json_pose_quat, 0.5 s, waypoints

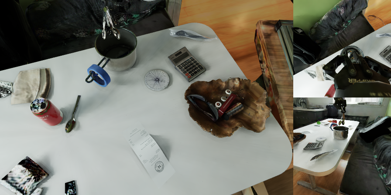R 813 -40 260, 16 -44 -88, -97 10 -23, 28. Camera 640 525 680, 4 -46 -89, -100 -8 -1
{"arm": {"position": [0.813, -0.040, 0.260], "rotation": [0.086, 0.630, -0.738, 0.227], "gripper": 0.028}}

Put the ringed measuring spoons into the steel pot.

{"arm": {"position": [0.810, -0.038, 0.266], "rotation": [0.088, 0.634, -0.737, 0.219], "gripper": 0.000}}
